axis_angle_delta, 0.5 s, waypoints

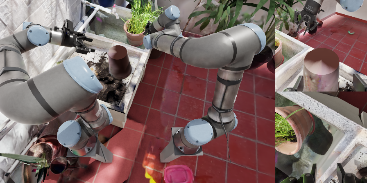R 689 -77 308, 35 45 -82, -90 -6 -42, 38. L 476 228 436, 23 -80 -55, -96 -29 1, 83. Camera -183 -19 1080, 48 0 -88, -1 -100 -1

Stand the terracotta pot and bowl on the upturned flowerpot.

right position: 13.6 2.9 -6.2; rotation: -0.97 -0.04 0.23 25.3; gripper: 3.9
left position: -6.0 2.1 2.7; rotation: -0.03 -0.03 1.00 23.5
